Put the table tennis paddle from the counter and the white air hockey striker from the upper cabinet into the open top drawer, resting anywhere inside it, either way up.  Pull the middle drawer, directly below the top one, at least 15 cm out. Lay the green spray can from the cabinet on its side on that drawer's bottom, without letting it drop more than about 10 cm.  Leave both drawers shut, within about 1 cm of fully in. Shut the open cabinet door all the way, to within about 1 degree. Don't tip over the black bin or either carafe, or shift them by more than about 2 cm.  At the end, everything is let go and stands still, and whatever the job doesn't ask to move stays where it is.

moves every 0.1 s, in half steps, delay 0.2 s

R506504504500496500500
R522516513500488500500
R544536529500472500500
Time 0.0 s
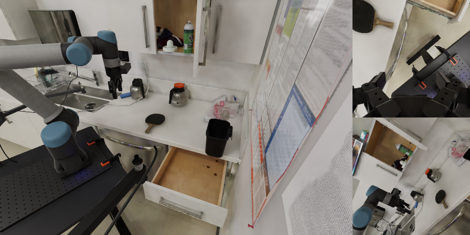C535 R421603451496600501500501400085

R571562549502454499500
R595590568501436497500
R612620587501420497500
R620652601501408497500
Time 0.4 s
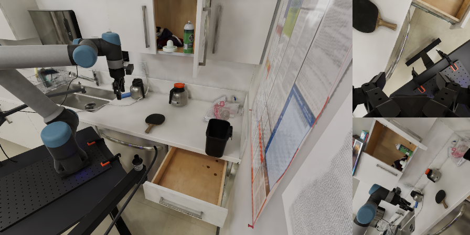C535 R425606454496600501510501400085

R617680613501398497500
R607704621501392497500
R576664594499416498500
R563676592499414498500
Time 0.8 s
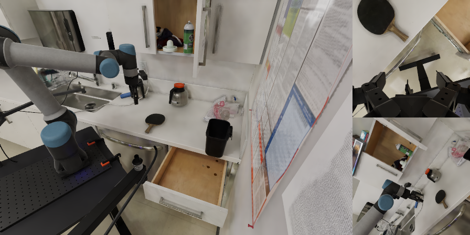C535 R440622466498600501545501411085

R547684589499414498500
R537698591499410498500
R526702589499410498500
R513690578500416500500
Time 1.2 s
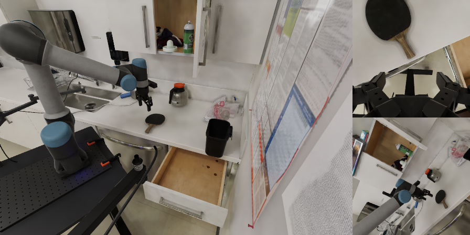C535 R450643478499600500574501433085

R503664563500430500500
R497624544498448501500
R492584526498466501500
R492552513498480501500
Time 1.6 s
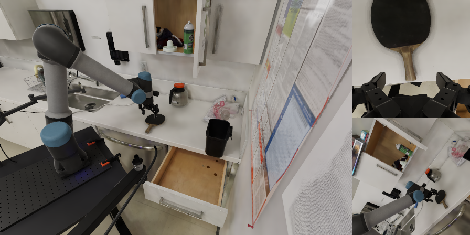C535 R453665488500600501593500463085

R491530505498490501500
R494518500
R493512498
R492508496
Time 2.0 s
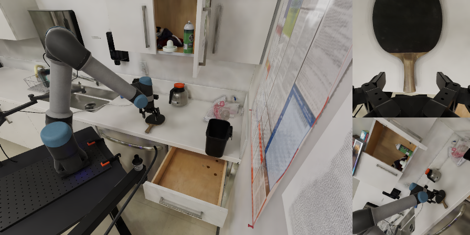C535 R453672491501600500596499473085

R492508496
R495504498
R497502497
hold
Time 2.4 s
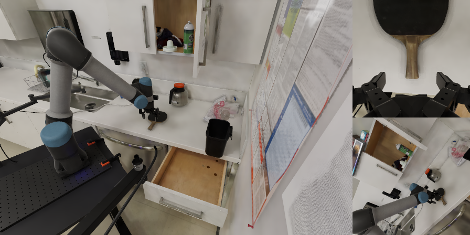C535 R452673491500600500596500474085

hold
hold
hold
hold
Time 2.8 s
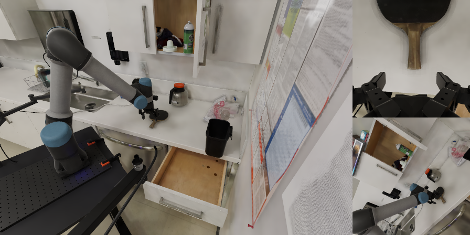C535 R452673491500600500597500474085

R507500512500500500473
R511504524500500500473
R516506532500500500473
R519510540
R520510544500500500488
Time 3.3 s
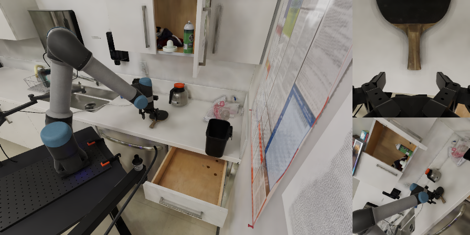C535 R452673491500600500597500474078

R517510541
R517514541
R516518539
R517524541
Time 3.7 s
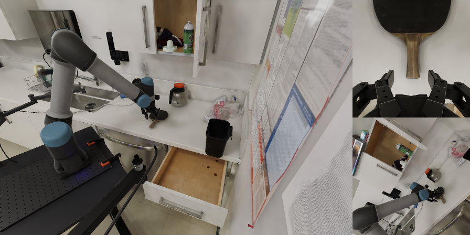C535 R454675496500600499597500474058

R517526541
R517528541
R514522533
R511528524
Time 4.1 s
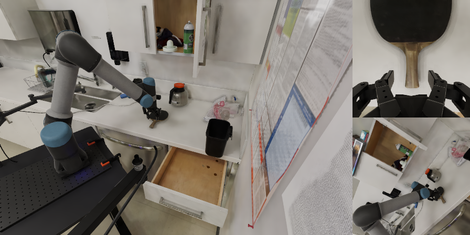C535 R456677500500600499597500474058

R508534516
R506540511
R505544507
R504546505
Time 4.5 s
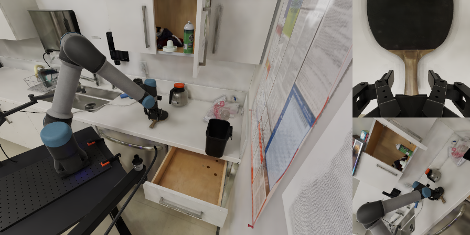C535 R457681503500600499597500474058

R502544506
R501532504
R499522503
R499514503502500499460
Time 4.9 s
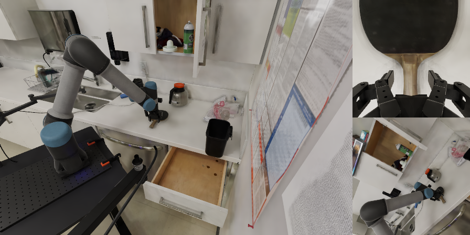C535 R458686503500600499597500474058

R498508501500500500460
R498506501500500500460
R498504501
R498504501500500500460
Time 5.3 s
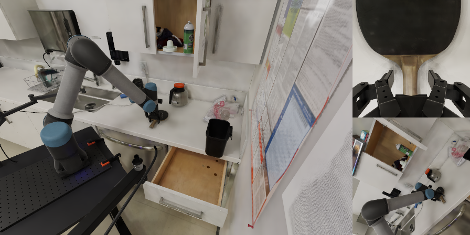C535 R458687504500600500597500474051

R498502501500500500470
R501502502500500500471
R499502503500500500471
R499502503500500500471
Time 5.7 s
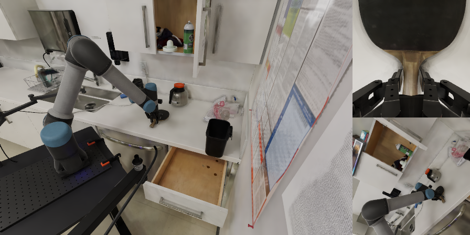C535 R458688504500600500597500474029

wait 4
R495468491
R491432482
R489398474
R488372468
R492394473
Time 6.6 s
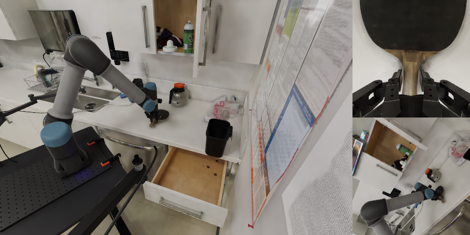C535 R457685503500600499597500474029

R495424481
R498454488
R500474494
R501484497
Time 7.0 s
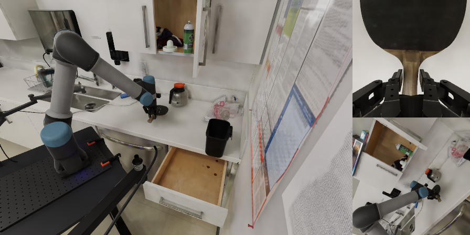C535 R456673500500600499597500474029

R502490499
R502492499
R500496500
hold
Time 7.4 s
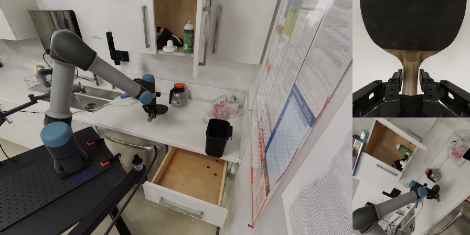C535 R456671499500600499597500474028

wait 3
R508502487500502500490
R524502442500510500490
R544504380500522500490
R560504306500534500490
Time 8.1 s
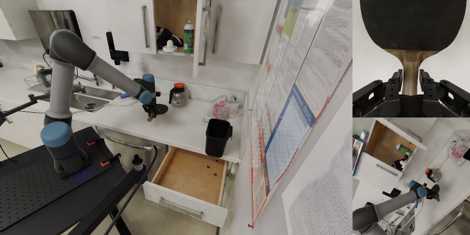C535 R456670498500600500596500474028

R561508240500546500490
R546506279500540500490
R530508247500546500490
R506512228500552500490
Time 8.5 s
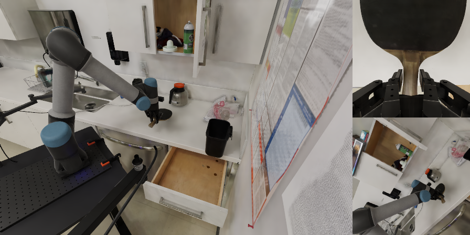C535 R462671478500600500593500462029

R498510282500542500490
R475514267500548500490
R456516271500550500490
R438518276500550500490
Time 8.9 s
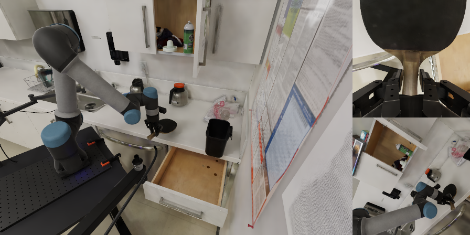C535 R465672448500600500583500445029

R432516301500546500490
R439514350500536500490
R456510403500524500490
R471506444500514500490
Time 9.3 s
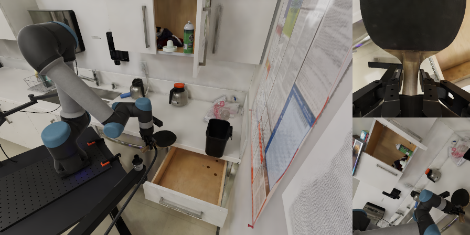C535 R459674422500600500571500429029

R485504471500508500490
R493502486
R498500494
hold
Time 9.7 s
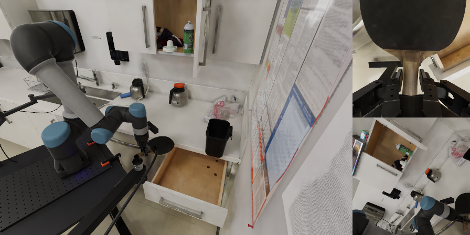C535 R455675413500600500565500424028

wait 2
R510502498500504500490
R535512492500512500490
R575526484500526500490
R622548473500544500490
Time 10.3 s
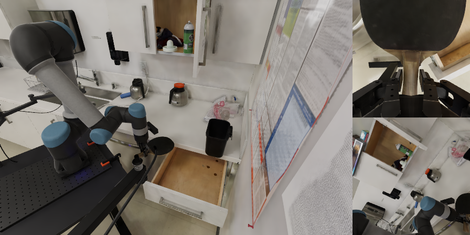C535 R455675412500600500564500423028

R663574462500560500490
R696606453500574500490
R714638446500582500490
R668618458500566500490
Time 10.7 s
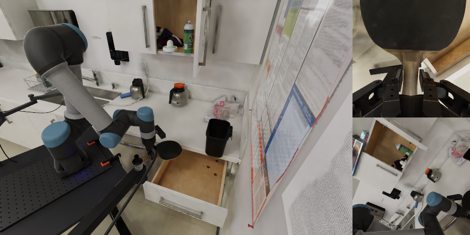C535 R467680410500600500551500414028

R665642457500568500490
R656660456500570500490
R654682455500574500490
R640690458499572498490
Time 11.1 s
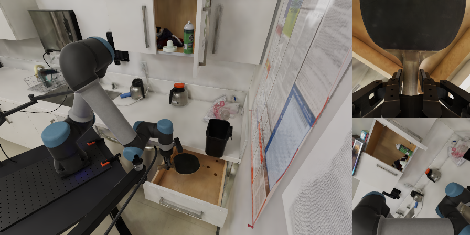C535 R489694404499600500523500403028

R617676464499564498490
R584640474500548500490
R553596483500532500490
R530558489500518500490
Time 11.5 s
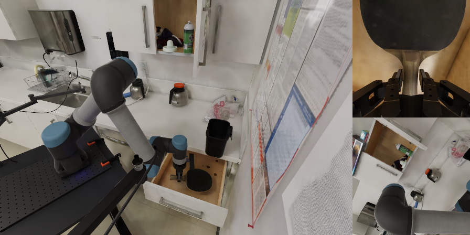C535 R506715399500600500494500400028

R515532495500510500490
R508518497
R504510499
R503508501
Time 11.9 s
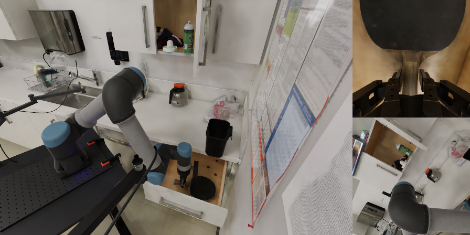C535 R511724397500600500483500401028

R503506501
hold
hold
hold
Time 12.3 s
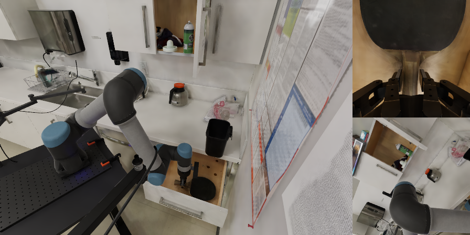C535 R511725397500600500482500402028

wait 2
R498504501
R500510500
R500510500500498500530
R500508500500498500530
R500506500500500500530
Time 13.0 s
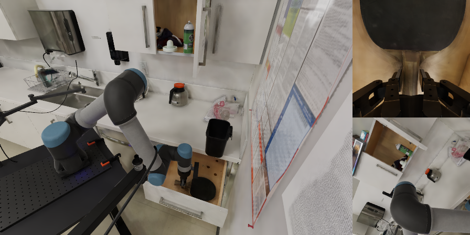C535 R511726397500600500482500402028

R500502500500500500530
R500502500500500500522
R498500501500500500507
hold
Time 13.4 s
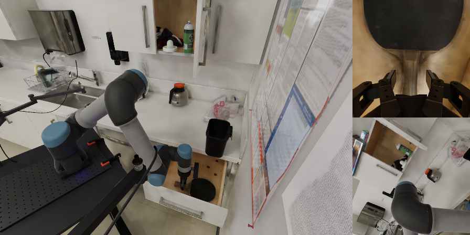C535 R511726397500600500483500402055

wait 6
R498452505502496499500
R495402510501494497500
R493356517503490497500
R492326524502488495500
R492358520502490495500
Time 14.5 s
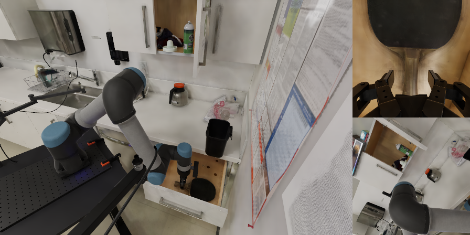C535 R511722398500600500484500401058

R487352528502486495500
R483348536504484494500
R477336553505478492500
R469326567505474490500
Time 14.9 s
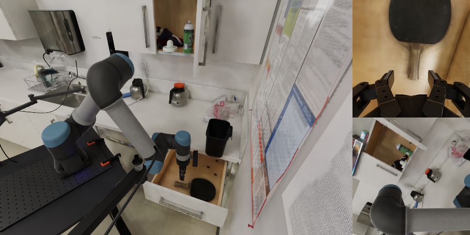C535 R510704400502600501488502401058

R474364556505478492500
R468368569505474490500
R463370579507470489500
R456362595508464487500
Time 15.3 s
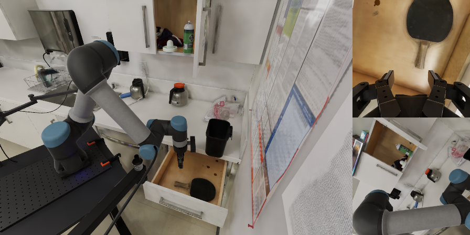C535 R507685407505600504498504400058

R450354609510458486500
R459386587509466488500
R457384592509464488500
R456382595508464487500
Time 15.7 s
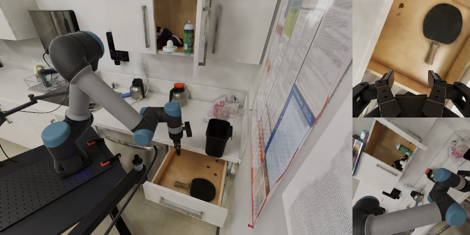C535 R502669418509599508512507401058

R451370605510460486500
R446360615509456484500
R456390590508466487500
R455388593508464487500
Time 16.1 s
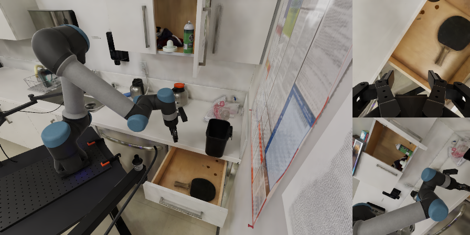C535 R497655429513598513527509404058

R452384596508464487500
R449372606510460486500
R460394584507468489500
R459386592508466487500
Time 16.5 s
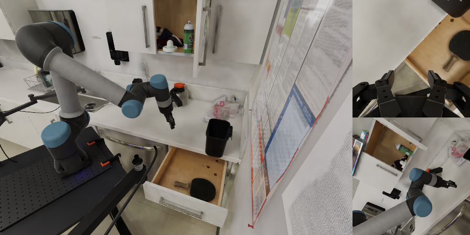C535 R491641441516597519542511410058

R461380597508464487500
R458366609509462484500
R468392588506470487500
R470386594508468487500
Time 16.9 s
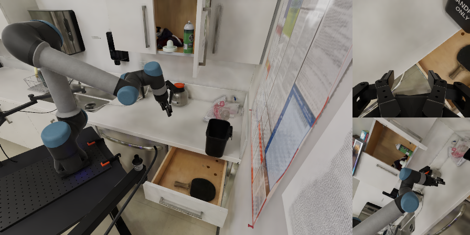C535 R486628453517595525556511418058

R471380602508468487500
R473368614508464487500
R480392592507472489500
R480384599507470489500
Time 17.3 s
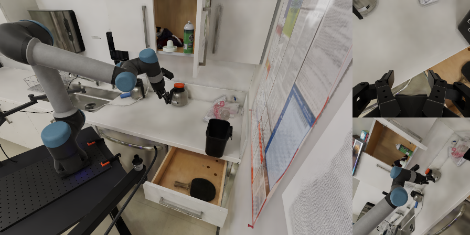C535 R482615464518594530567510427058

R485380605507470489500
R488368619509468488500
R490392597507476489500
R495390604507476489500
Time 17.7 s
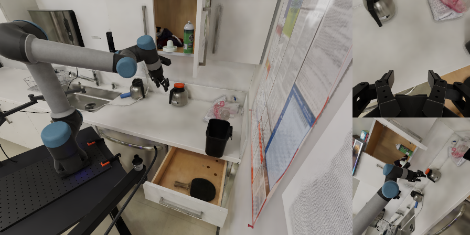C535 R479601477518592535576509436058

R497386610505474490500
R504376622505474490500
R504400599504478492500
R506394606505478492500
